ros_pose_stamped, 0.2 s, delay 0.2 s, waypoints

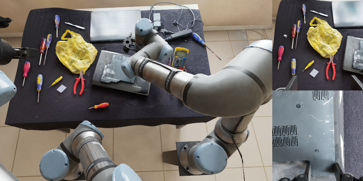R 533 -67 54, 3 -1 -100, 95 -30 3, 44. L 373 366 414, 47 0 -89, -1 -100 -1, 88. Camera 23 -15 953, 35 -1 -94, -4 -100 0
right_pose: {position: {x: 0.5328, y: -0.0672, z: 0.0545}, orientation: {x: 0.806, y: 0.591, z: 0.009, w: 0.010}}
right_gripper: {position: 0.0439}
left_pose: {position: {x: 0.3728, y: 0.3663, z: 0.4140}, orientation: {x: -0.971, y: 0.008, z: -0.240, w: 0.002}}
left_gripper: {position: 0.0876}

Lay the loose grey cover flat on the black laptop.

right_pose: {position: {x: 0.5328, y: -0.0682, z: 0.0464}, orientation: {x: 0.804, y: 0.595, z: 0.008, w: 0.010}}
right_gripper: {position: 0.0556}
